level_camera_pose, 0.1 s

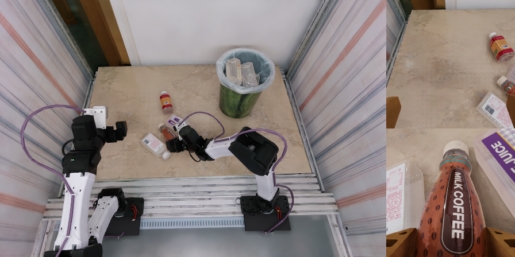R -92 928 454, -64 61 48, 75 34 57, 57. L -321 705 413, -5 57 82, 100 0 5, 92. Camera 969, 0 87 49, 100 0 0
R477732364436561548575534557057 L420676353495557582600500505092

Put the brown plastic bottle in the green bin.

R488717363444568547578524558016 L420676353495556582600500505092
